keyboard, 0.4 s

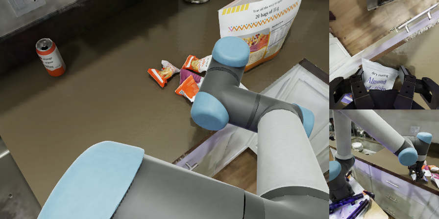R 137 728 409, 0 100 0, -99 0 -13, 58. Camera 746, 0 85 52, 100 1 0

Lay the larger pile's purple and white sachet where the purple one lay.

> a4 r45 s4 q1 x40
